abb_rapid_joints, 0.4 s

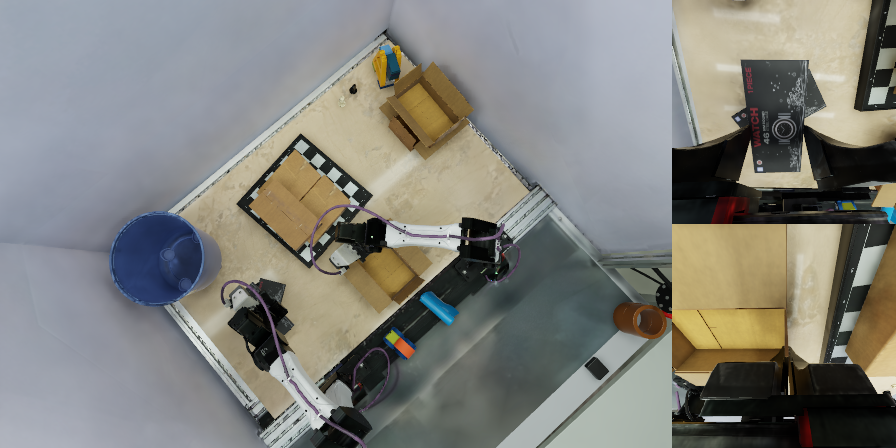R joints 43 114 86 -54 -7 -48, 281 -50 61, 0 17 -98, 100 2 0, 2. L joints 6 82 54 -33 1 1, 315 334 101, 48 3 -88, 7 -100 0, 80. Camera 276 84 1353, 8 -7 -99, -66 -75 0
T_ROB_R: MoveAbsJ [42.7,113.9,85.8,-54.4,-6.8,-48.1], vmax, fine, tool0;
T_ROB_R: g_MoveTo 2.1;
T_ROB_L: MoveAbsJ [6.1,81.6,54.3,-33.2,1.5,1.3], vmax, fine, tool0;
T_ROB_L: g_MoveTo 80.3;

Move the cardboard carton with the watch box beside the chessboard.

T_ROB_R: MoveAbsJ [42.7,114.9,83.5,-51.9,-6.6,-48.2], vmax, fine, tool0;
T_ROB_R: g_MoveTo 0.0;
T_ROB_L: MoveAbsJ [6.1,81.6,54.3,-33.1,1.5,1.3], vmax, fine, tool0;
T_ROB_L: g_MoveTo 69.9;
